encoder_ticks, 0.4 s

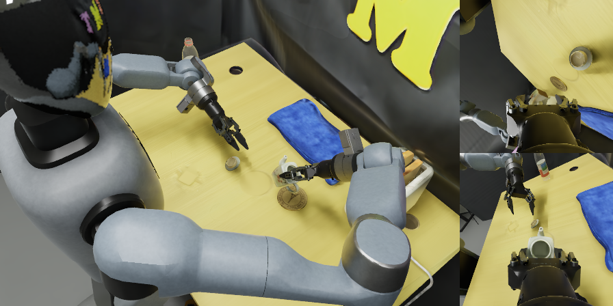R joints 23 53 -73 69 61 -22 -64, 494 -44 134, -23 68 -70, 93 -6 -37, 62. L joints 24 -31 24 -84 110 -34 -56, 441 113 135, 5 -93 -36, 68 29 -67, 75. Camera -30 -500 1026, 37 53 -76, 82 -57 -1
2309,2646,1212,2837,2740,1793,1322,62,2325,1692,2322,1089,3305,1666,1406,75

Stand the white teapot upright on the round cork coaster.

2360,2682,1166,2880,2631,1748,1404,21,2234,1742,2399,1000,3229,1521,1612,59
